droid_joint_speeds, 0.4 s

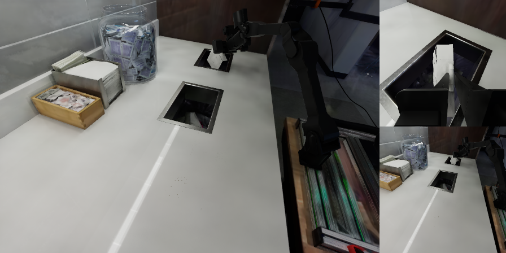R joints -49 137 122 -24 1 0, 422 -495 64, 49 -60 -64, -77 -64 1, 7. Camera 287 504 398, 20 -72 -67, -94 -33 8

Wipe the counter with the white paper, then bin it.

[0.00, -0.04, 0.01, -0.06, 0.01, 0.00, 0.37]
